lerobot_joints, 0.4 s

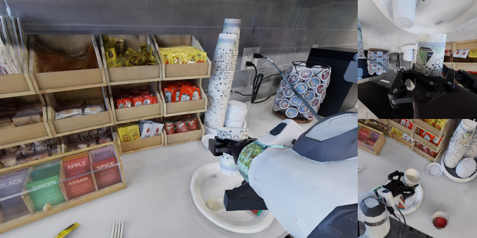R joints -68 -71 104 -135 -34 174 120, 569 239 138, 85 -39 -36, 42 91 -1, 82. Camera 277 549 416, 79 -39 -48, -43 -90 2
{"j1.pos": -68.4, "j2.pos": -71.1, "j3.pos": 103.6, "j4.pos": -134.6, "j5.pos": -34.1, "j6.pos": 174.1, "j7.pos": 119.8, "grip.pos": 93}

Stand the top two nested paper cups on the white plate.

{"j1.pos": -66.2, "j2.pos": -85.2, "j3.pos": 107.0, "j4.pos": -132.2, "j5.pos": -31.2, "j6.pos": 171.4, "j7.pos": 129.3, "grip.pos": 93}
